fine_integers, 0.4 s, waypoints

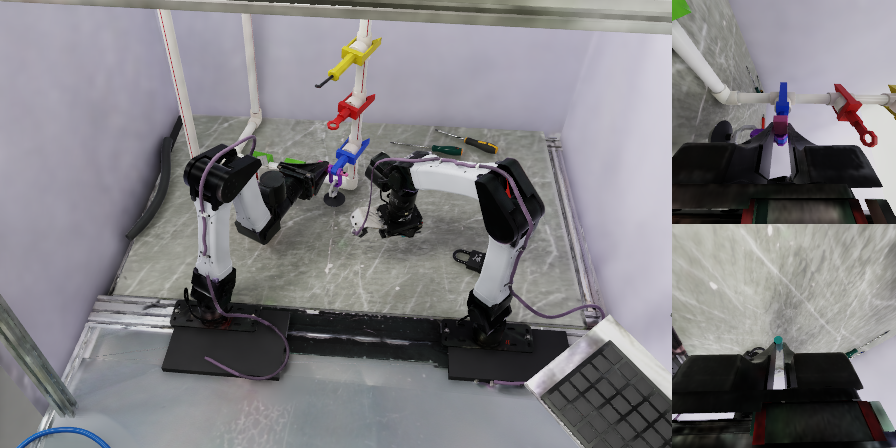R 226 -122 92, 14 7 -99, 90 41 15, 11. L 371 97 153, 93 -37 1, -2 -1 100, 19. Camera -740 -45 1165, 67 7 -74, 9 -100 -1
22585,-12241,9183,16527,25691,2020,1102,37058,9664,15262,13648,9131,9453,1947

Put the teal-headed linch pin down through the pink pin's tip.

25152,-7896,13322,20147,23641,7193,0,37059,9665,15259,13662,9148,9455,0
